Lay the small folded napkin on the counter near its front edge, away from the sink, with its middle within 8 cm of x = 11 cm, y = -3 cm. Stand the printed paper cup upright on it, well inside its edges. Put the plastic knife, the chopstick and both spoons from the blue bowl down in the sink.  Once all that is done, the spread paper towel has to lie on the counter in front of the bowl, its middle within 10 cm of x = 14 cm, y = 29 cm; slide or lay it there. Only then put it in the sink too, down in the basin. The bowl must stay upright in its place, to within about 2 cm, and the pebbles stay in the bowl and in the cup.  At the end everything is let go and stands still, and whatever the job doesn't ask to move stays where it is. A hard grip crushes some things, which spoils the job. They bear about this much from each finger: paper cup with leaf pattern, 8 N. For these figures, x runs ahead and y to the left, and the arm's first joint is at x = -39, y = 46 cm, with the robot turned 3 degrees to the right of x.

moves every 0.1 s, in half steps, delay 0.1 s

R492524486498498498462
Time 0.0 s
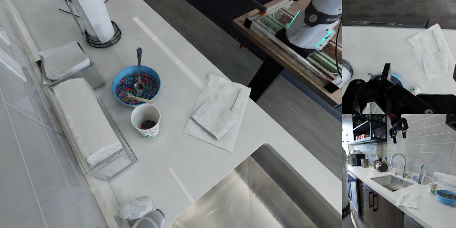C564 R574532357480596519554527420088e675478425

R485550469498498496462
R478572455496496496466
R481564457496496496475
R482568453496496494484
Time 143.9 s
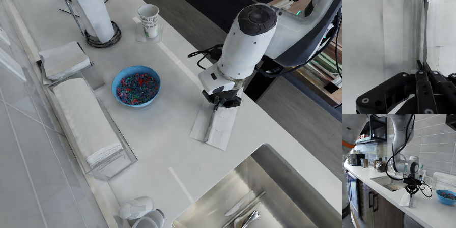C564 R541643327501600500591499459002e594494387

hold
R492500510
R483498521
R473496541500508500498
R464496555500516500498
R456496570500524500498
R451498578500528502498
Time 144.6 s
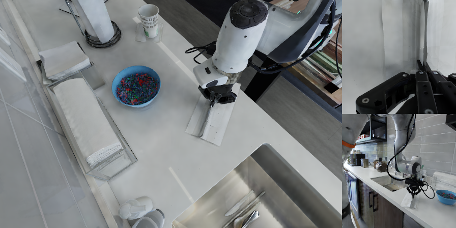C564 R537643333501600500589499455002e594494389

R464498559502522502498
R462498561502524502498
R460498561500526502498
R468498547500522502498
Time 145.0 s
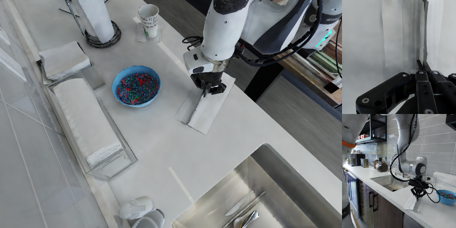C564 R530643344502600500583499444002e592493393

R462498557500526502498
R458500563500530502498
R464500549502524502498
R462500551502526504498
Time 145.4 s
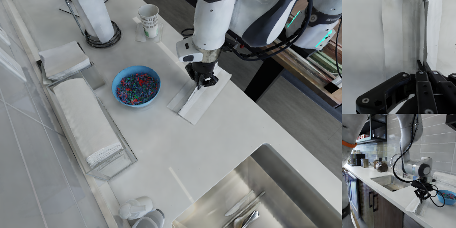C564 R526643352502600500577498436002e592493396

R462500547502526504498
R460498543500524504498
R467498531500518504498
R467500527500516504498
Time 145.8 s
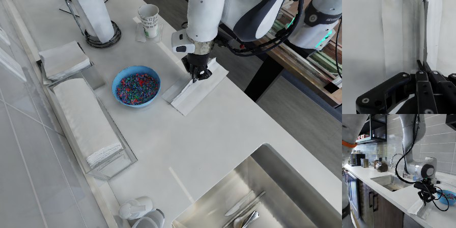C564 R522643359502600500570499428002e591493398

R469502523500514502498
R471504521500514502498
R471506519500514502498
R476508513502510502498
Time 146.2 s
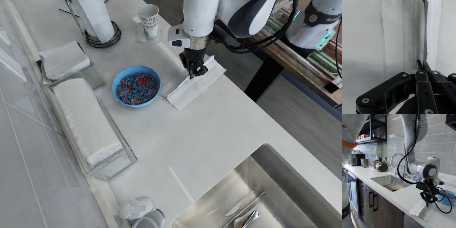C564 R520643363502600499566499425002e591493399

R478510511502508502498
R478514509502506502498
R478518511502506502498
R476520511502506502498
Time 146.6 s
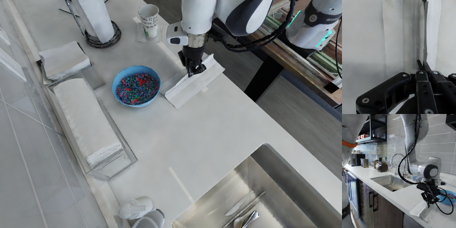C564 R519643365501600500565499424002e590493400

R478520509
R478518505
R480518501
R480516499
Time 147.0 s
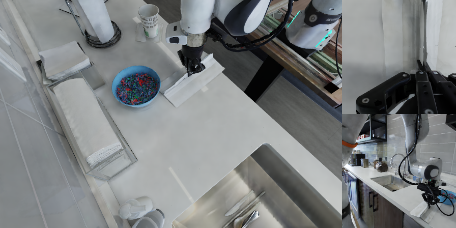C564 R518643366502600500564499423002e590494400

R480516499
R480514499
R482514499
R486510500
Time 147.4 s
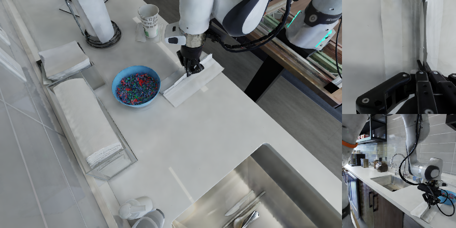C564 R517644367502600500563499422002e589494400

R492506498
R496504498
R498504498
hold
